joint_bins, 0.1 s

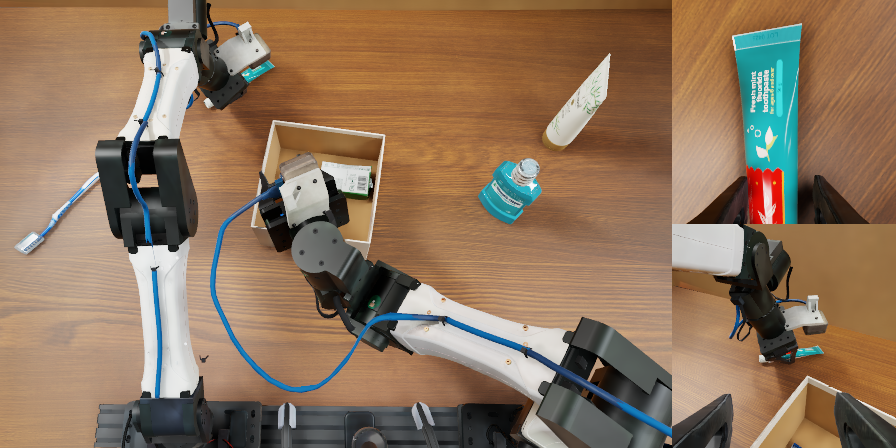R joints 60 95 53 27 33 7, 322 108 236, 89 41 -21, 42 -91 2, 51. L joints 1 150 129 -48 14 53, 584 227 18, 35 -23 -91, -77 -62 -14, 33. Camera 31 37 927, 30 0 -95, 1 -100 0

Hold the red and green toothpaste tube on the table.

128 128 128 128 128 128 133 128 128 127 129 128 128 91
